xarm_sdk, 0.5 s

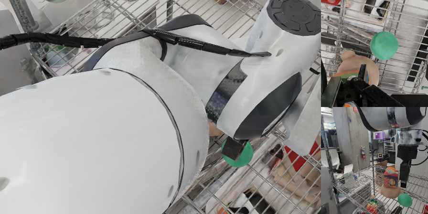R 663 -137 139, 0 0 -100, -97 -25 0, 88. Camera 338 -246 837, 32 33 -89, 71 -70 0
arm.set_servo_cartesian([663.0, -136.6, 138.7, -180.0, 0.3, -75.7])
arm.set_gripper_position(850)

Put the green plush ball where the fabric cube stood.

arm.set_servo_cartesian([675.0, -141.7, 114.8, -179.7, -0.2, -75.1])
arm.set_gripper_position(848)
